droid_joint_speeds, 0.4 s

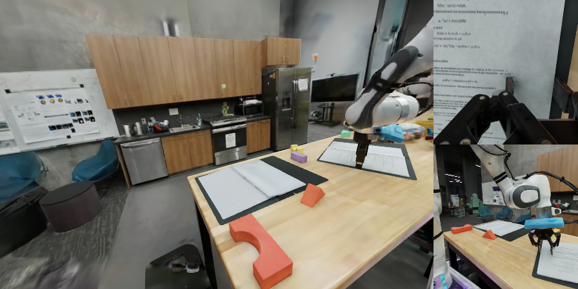R joints -31 1 -18 -144 -8 153 -53, 320 -377 16, 3 -14 -99, -18 97 -14, 45. Camera 152 499 369, 81 -51 -30, -56 -82 -10

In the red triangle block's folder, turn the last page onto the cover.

[-0.01, -0.12, 0.00, 0.07, -0.03, -0.19, -0.01, 0.47]
